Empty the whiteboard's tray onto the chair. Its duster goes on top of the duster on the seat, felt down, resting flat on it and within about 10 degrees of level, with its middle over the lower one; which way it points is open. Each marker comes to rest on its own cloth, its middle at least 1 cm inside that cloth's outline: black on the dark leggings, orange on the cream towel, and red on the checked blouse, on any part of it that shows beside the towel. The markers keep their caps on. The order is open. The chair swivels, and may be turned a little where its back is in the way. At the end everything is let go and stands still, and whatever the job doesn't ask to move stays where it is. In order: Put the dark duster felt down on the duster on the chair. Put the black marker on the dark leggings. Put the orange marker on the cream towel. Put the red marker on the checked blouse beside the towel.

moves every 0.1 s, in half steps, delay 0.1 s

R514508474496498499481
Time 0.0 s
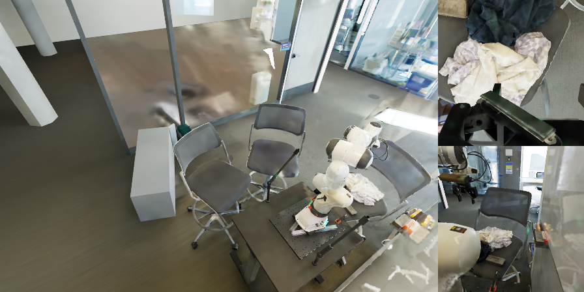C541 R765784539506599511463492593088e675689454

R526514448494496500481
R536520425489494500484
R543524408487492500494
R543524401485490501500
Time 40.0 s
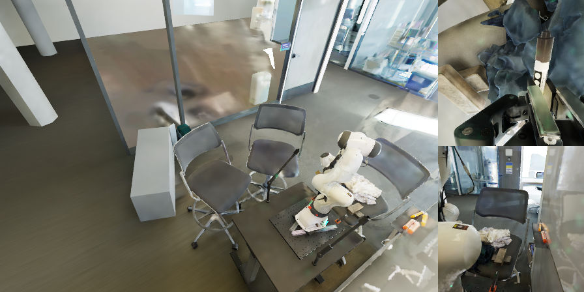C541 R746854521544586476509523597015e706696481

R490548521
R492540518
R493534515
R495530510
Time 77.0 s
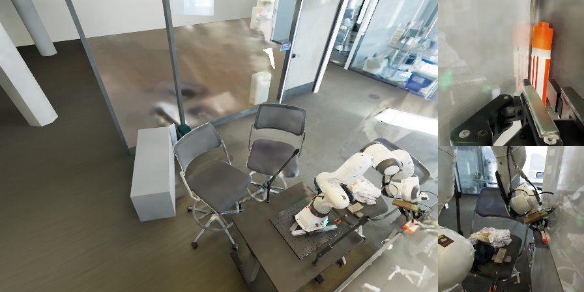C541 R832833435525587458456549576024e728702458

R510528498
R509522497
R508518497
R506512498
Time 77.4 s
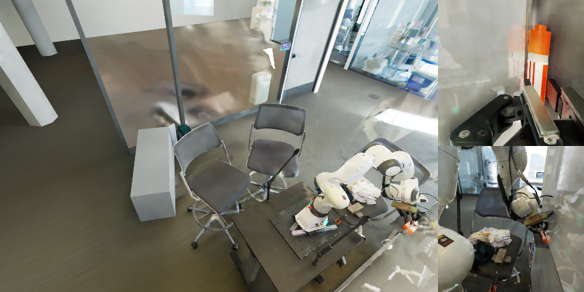C541 R832838434523588458456548576024e731704458

R501508496
R495510493
R495510493
R490510489
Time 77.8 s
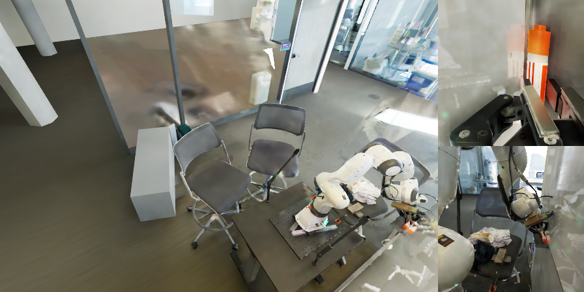C541 R832838434524588458456548576024e731704459

R484510487
R484510487
R484510487
R484510487
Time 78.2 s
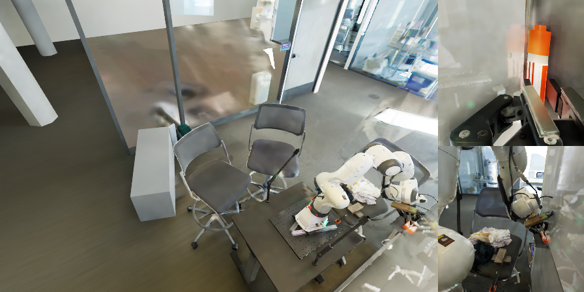C541 R832838434524587458456548576024e731704459

R484510487
R484510487
R484510487
R484508487
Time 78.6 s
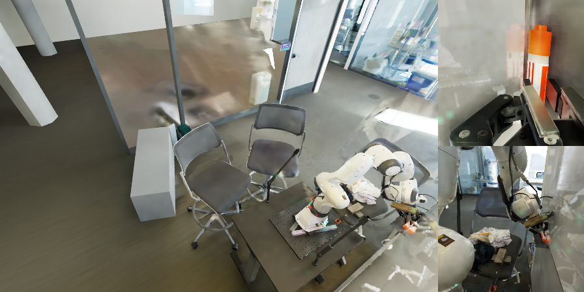C541 R832838434525587458456549576024e731704459

R484508487
R484508487
R484508487
R484508487
R484508487
R484508487
R484508487
R492510490501502502476
R499510492501502502476
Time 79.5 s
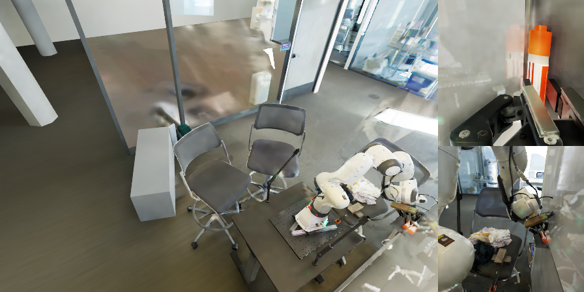C541 R832838434525587458457549576024e731704459

R501512496501502502479
R503512497501502502480
R495466510501502502481
R489420521501502502481
